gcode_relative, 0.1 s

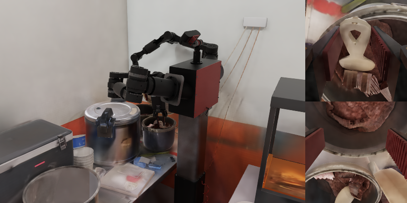R 526 -271 283, -20 -5 -98, -28 -95 10, 68. L 226 -88 231, -5 -11 -99, 93 36 -9, 32. Camera -763 1386 1045, 55 -76 -34, -81 -59 0

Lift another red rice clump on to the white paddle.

T1 G91 G1 X-0.9 Y-3.7 Z-4.7 A-0.1 B0.4 C1.3 S69.6
T2 G91 G1 X0.4 Y-0.9 Z1.1 A1.5 B0.5 C-0.6 S0.0
